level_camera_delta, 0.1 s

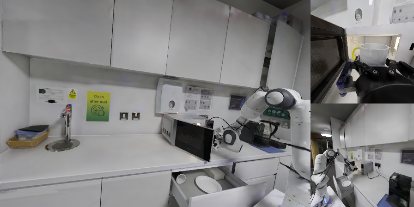R 431 345 1124, -70 -2 71, 71 -2 70, 83. Camera 480, 1 9 100, 100 -10 0

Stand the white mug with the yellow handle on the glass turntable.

R499506497497500500459
